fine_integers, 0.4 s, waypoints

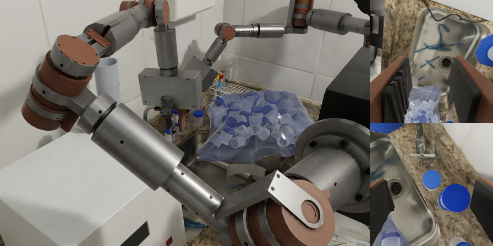R 610 -190 196, 31 54 -79, 87 -50 0, 63. L 374 176 337, -7 -4 -100, 95 29 -8, 29. Camera -84 767 815, 50 -69 -53, -81 -59 0
60950,-18981,19598,-23324,-13521,-8124,6303,37440,17568,33742,-18422,-24956,1126,2946

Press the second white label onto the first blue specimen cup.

done
